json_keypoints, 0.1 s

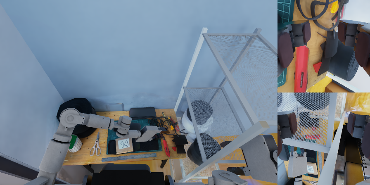R 172 -503 416, 27 1 -96, -96 -1 -27, 101. L 465 -269 49, 27 -75 -60, 20 -57 80, 63. Camera -45 -36 1195, 64 -1 -77, -1 -100 1
{"right": {"points": [139.0, -504.1, 531.7, 229.7, -502.3, 432.6, 113.3, -503.1, 399.8]}, "left": {"points": [432.6, -179.2, 121.0, 472.9, -293.0, 81.6, 456.5, -245.7, 15.5]}}

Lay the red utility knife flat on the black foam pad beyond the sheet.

{"right": {"points": [140.5, -503.4, 533.4, 231.5, -501.7, 434.5, 115.1, -502.3, 401.4]}, "left": {"points": [417.7, -183.5, 120.0, 457.5, -297.7, 81.3, 441.3, -250.7, 14.9]}}
